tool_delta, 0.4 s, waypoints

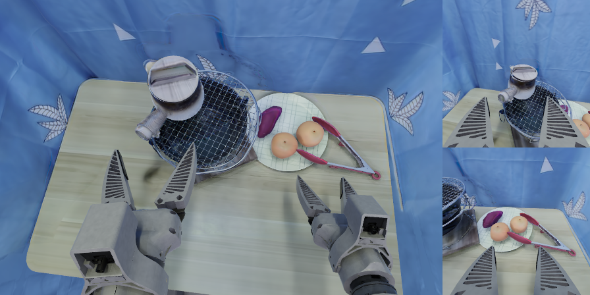R 205 554 84, 4 68 73, 100 0 -6, 91. L -131 377 109, -7 44 90, 100 0 8, 119. Base. Camera 679, -5 95 30, 100 5 0

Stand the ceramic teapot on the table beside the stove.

R500500500500500500501 L500500500500500500500 B520498500
